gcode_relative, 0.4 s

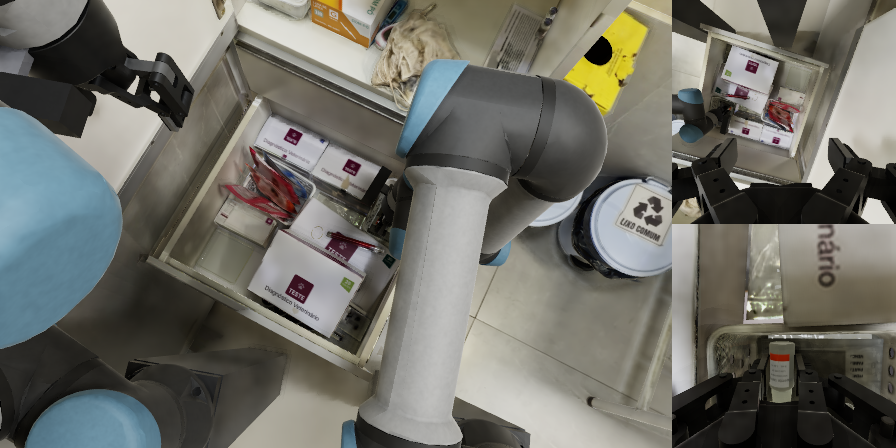R 450 -71 -389, -11 17 -98, 92 -35 -16, 21. L 327 229 341, 0 0 -100, 2 100 0, 79. Camera 151 2 758, 23 4 -97, 17 -99 0

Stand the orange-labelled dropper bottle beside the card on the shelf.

T1 G91 G1 X0.1 Y-0.1 Z6.7 A-0.1 B-0.2 C0.0 S0.0
T2 G91 G1 X0.0 Y0.0 Z0.0 A0.0 B0.0 C0.0 S79.8
